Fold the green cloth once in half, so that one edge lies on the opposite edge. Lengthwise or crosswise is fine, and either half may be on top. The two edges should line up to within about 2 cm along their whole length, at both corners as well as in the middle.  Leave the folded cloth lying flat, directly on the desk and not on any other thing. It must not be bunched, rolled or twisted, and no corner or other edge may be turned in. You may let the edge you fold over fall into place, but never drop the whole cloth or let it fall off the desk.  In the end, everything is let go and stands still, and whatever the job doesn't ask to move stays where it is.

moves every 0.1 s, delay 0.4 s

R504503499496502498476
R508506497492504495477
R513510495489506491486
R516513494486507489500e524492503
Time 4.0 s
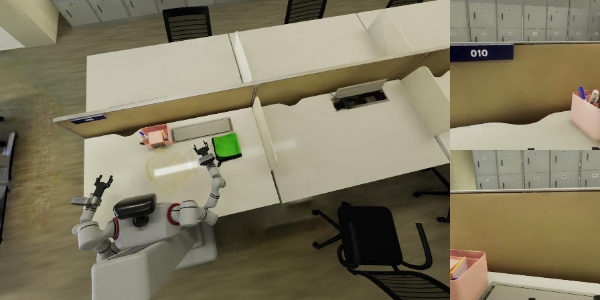C572 R456801360455527585588501547063e475792241 L306801301506527596600499494063e344786191

R516513494486507488500e527491509
R520512494487507486500
R518512495488507485500
R516511495488507485500
R516510495488507485500
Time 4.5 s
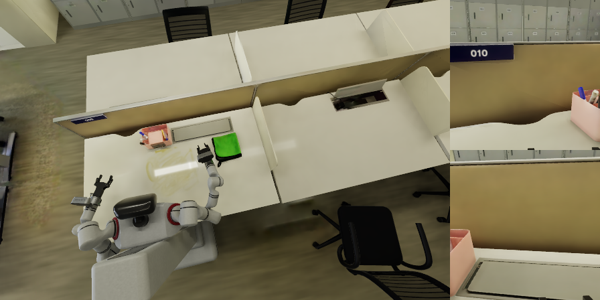C572 R461806357467547582593500537040e480790243 L306801301506527596600499494063e344786191

R517509496490506485500e507493531
R517509495491506484500e505493527
R517509495492506483500
R510504498496503489500
R509504498497502491500
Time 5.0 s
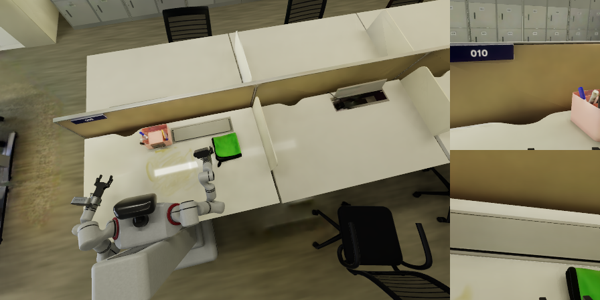C572 R470813354492570571595484526040e485788255 L306801301506527596600499494063e344786191

R510507497496503490500e510492511
R509506498496503491500e513489513
R511502499498501491500
R509502498499501493500
R507504498498502493500e509491508
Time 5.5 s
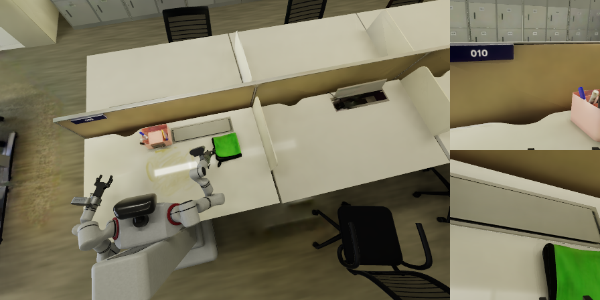C572 R476817352514576563591465521040e485786265 L306801301506527596600499494063e344786191

R506505498498502493500e512488511
R508502499499500492500
R506501499500500496500
R502500500
Re503497503
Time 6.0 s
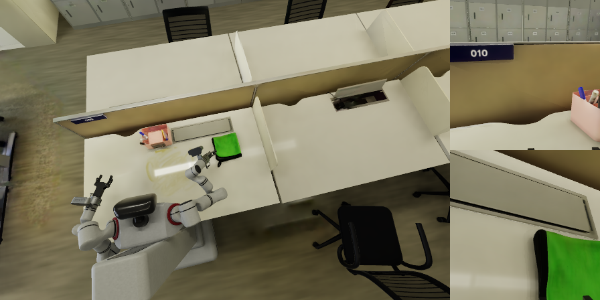C572 R480819351526576559587454520040e489782269 L306801301506527596600499494063e344786191

Re502497503
hold
hold
hold
hold
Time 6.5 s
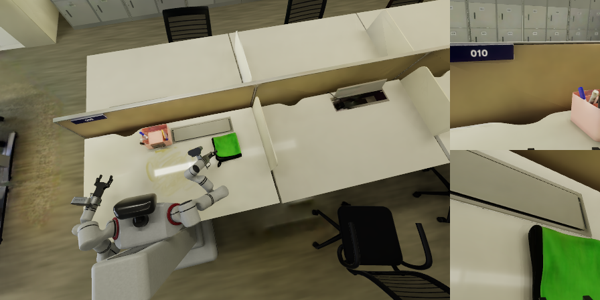C572 R482820350530575559584450520040e491780271 L306801301506527596600499494063e344786191

hold
R500510509
R499519516
R500515511e505492509
R500513509e507490509
R503514510
R502514508
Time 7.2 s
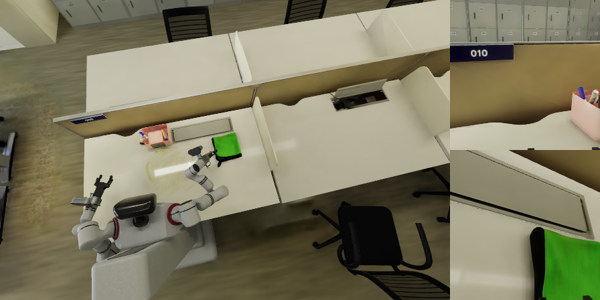C572 R481822353530575559584450520040e492780271 L306801301506527596600499494063e344786191

R501511507e504492509
R501510505e507488511
R504507504
R503506503
R502507502e504491509
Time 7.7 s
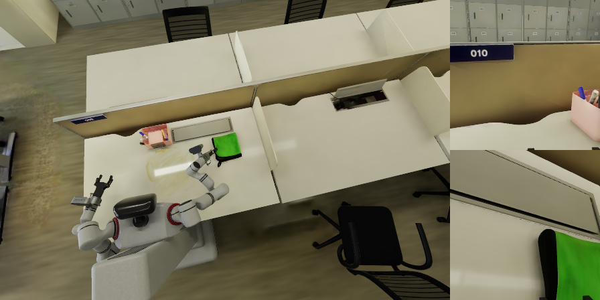C572 R481830358530575559585451520040e493778273 L306801301506527596600499494063e344786191

R501508502e506488511
R504506503
R503503501
R502501500e502493507
R501501499e502493507
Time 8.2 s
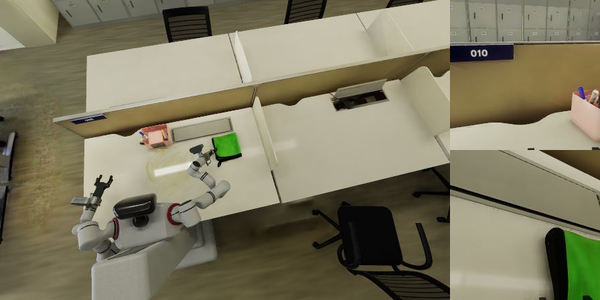C572 R481834359530575559585451520040e496774276 L306801301506527596600499494063e344786191

R502499501
hold
hold
hold
hold
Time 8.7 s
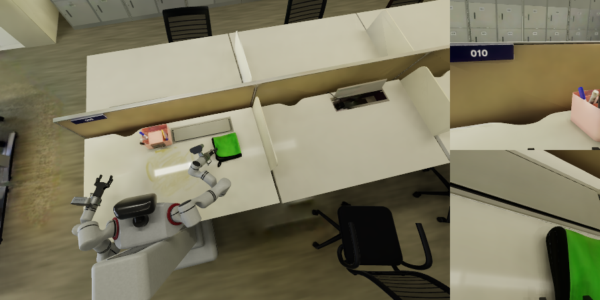C572 R481835360530575559584450520040e498770278 L306801301506527596600499494063e344786191

R501501499499501499460
R500500500499501499460
R499500500500500500474
R500500500500500500492
R500500500500500500492
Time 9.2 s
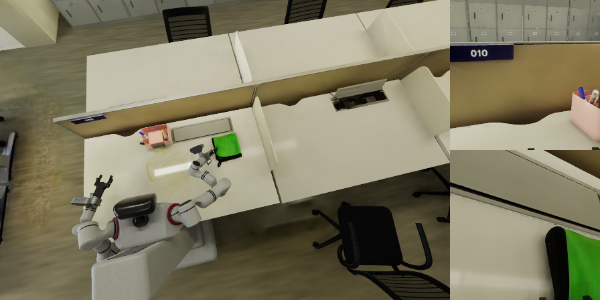C572 R482835360530575559584450520033e498770279 L306801301506527596600499494063e344786191

R500499500500500500492
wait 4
R504489501499500502492
R507478502499500504492
R518468504499500506492
R526465503498500508492e530465493
R536466506498501508492
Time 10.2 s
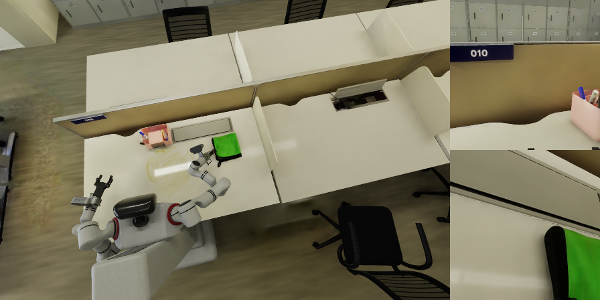C572 R482835360530576558585451521009e499769279 L306801301506527596600499494063e344786191

R539470507498501508492
R540481507499502508492
R538489506499501507492
R533494504498501506492
R533498506499502506492
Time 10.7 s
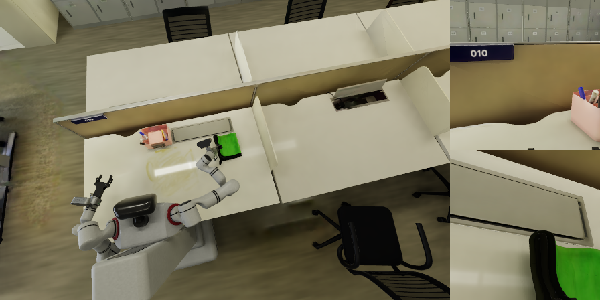C572 R490820362520580556589461523009e509757277 L306801301506527596600499494063e344786191

R534504507499501506492
R533507505499501506492
R530511505499502507492
R527515505499502507492
R521515505499501506492
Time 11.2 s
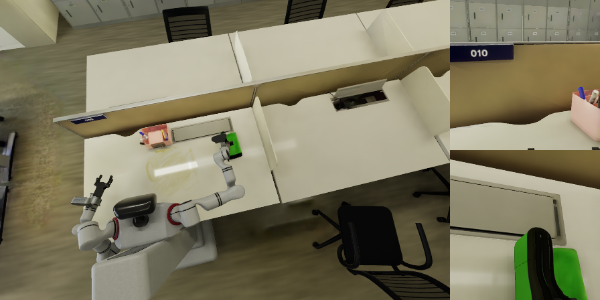C572 R510814366510584554593474524009e515747271 L306801301506527596600499494063e344786191

R513511505499501505492
R509510504500501504492
R506510503500501503492
R506511502
R505508503500500502492
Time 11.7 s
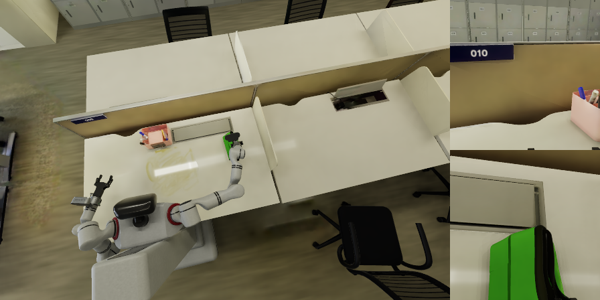C572 R524820369502586551596483524009e514748274 L306801301506527596600499494063e344786191

R504507502
R503506501500501502492
R503506501
R504506502500500502492
R504505501
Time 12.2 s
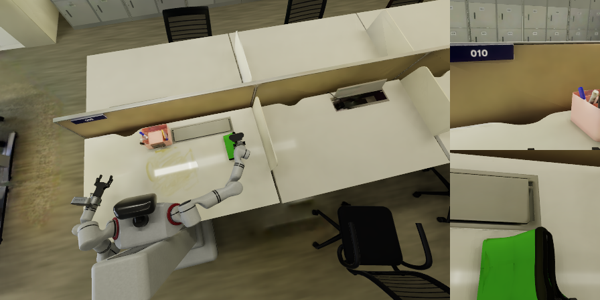C572 R528825370499586551596487524009e512750278 L306801301506527596600499494063e344786191

R501504499
R500503499
R500503499
R500503498
R500503498
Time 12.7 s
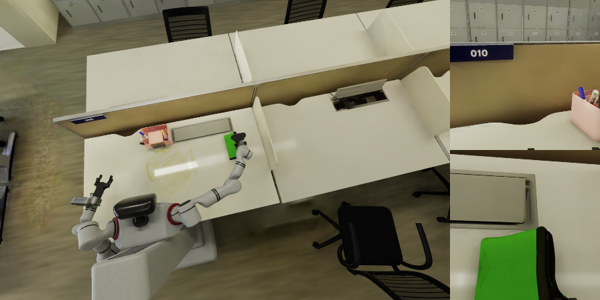C572 R530826371497586551597489524009e510750280 L306801301506527596600499494063e344786191

R501503498
R501503498
R500502498
hold
hold
hold
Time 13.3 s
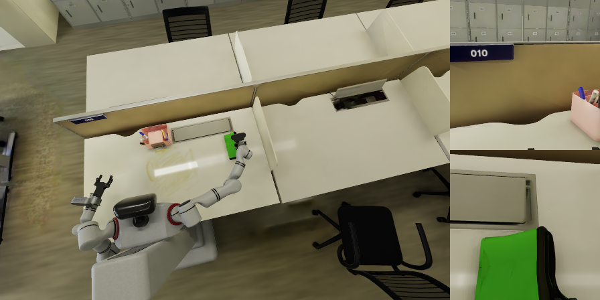C572 R530827371497586551597489523009e510750280 L306801301506527596600499494063e344786191

R504498500500500498514
R507495501500500496509
R510484499499501494506
R510471500499501492500
R509465487496500493500
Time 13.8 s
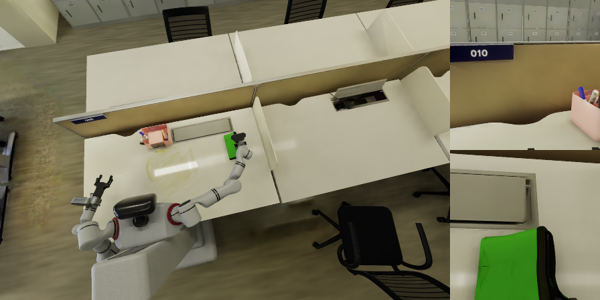C572 R530827371497586551597489523009e510750280 L306801301506527596600499494063e344786191

R508463474492501496500
R508461467490502496500
R504457468490502497500
R501460470490502497500
R500462474491502497500
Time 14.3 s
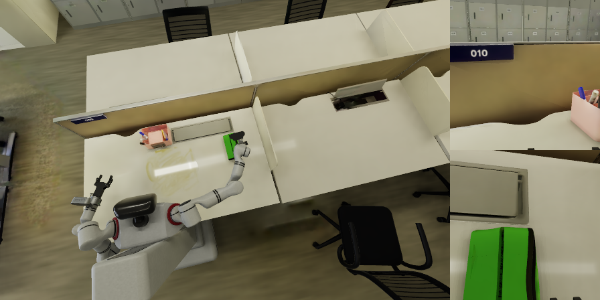C572 R533818365506589545596482523018e513744277 L306801301506527596600499494063e344786191

R498477489496500499500
R499489500
R498496503
R498496504
R498496504
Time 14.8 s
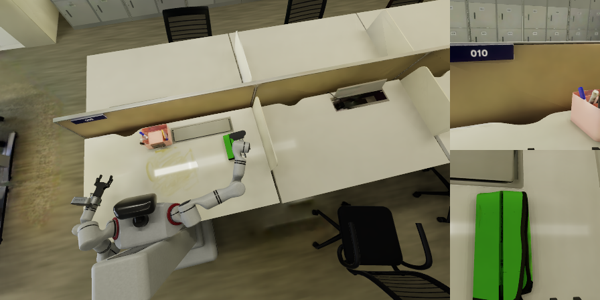C572 R535801349513596527596481523018e516731276 L306801301506527596600499494063e344786191

R498496504
R499497503
R499498502
hold
hold
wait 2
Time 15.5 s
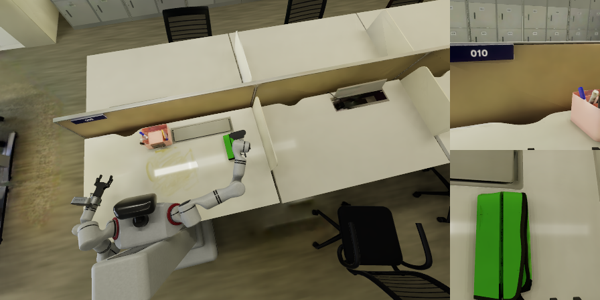C572 R535800349512596527596481523018e516730276 L306801301506527596600499494063e344786191

hold
hold
hold
hold
hold
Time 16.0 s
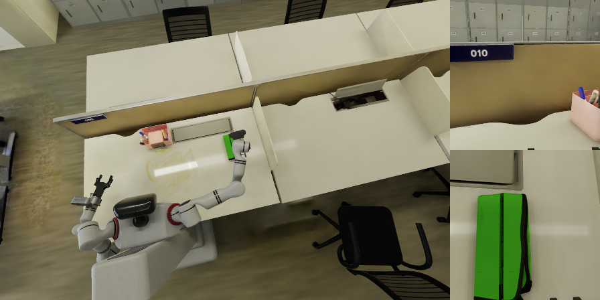C572 R535799349512595527596481523018e516729276 L306801301506527596600499494063e344786191

hold
hold
hold
hold
hold
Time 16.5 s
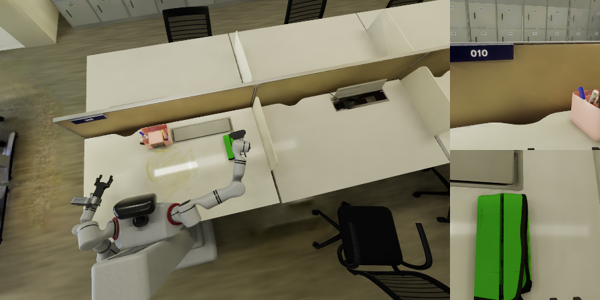C572 R535799349512595527596481523018e516729276 L306801301506527596600499494063e344786191

done
